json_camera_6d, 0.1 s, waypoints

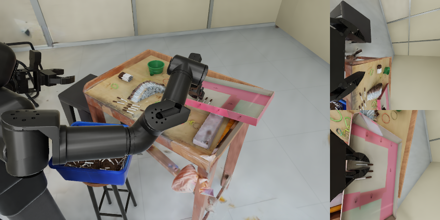R 157 -65 1085, 39 29 87, 85 23 -46, 17. L -459 -174 1138, 61 -23 76, 77 39 -51, 94. Camera 695, 0 -77 -64
{"right": {"position": [0.157, -0.065, 1.085], "rotation": [0.339, -0.928, 0.156, 0.855, 0.234, -0.463], "gripper": 0.017}, "left": {"position": [-0.459, -0.174, 1.138], "rotation": [0.177, -0.893, -0.414, 0.770, 0.387, -0.507], "gripper": 0.094}}

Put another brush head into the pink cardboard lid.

{"right": {"position": [0.154, -0.080, 1.069], "rotation": [0.338, -0.927, 0.163, 0.854, 0.229, -0.466], "gripper": 0.018}, "left": {"position": [-0.459, -0.174, 1.138], "rotation": [0.177, -0.893, -0.414, 0.770, 0.387, -0.507], "gripper": 0.094}}
